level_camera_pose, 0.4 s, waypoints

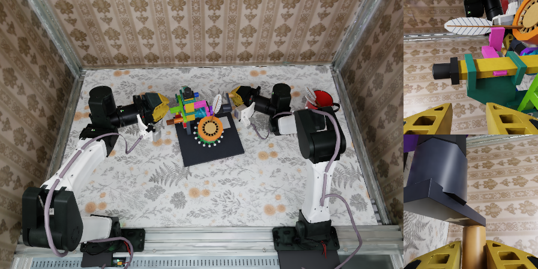R 100 839 651, -86 11 50, -4 -99 16, 18. L -125 687 499, 90 15 42, -14 99 -6, 26. Camera 965, -2 87 50, 100 2 0
R525710413414511550496401516018 L469672375590515542486599494026

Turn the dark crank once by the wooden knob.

R525717412414515549495403522015
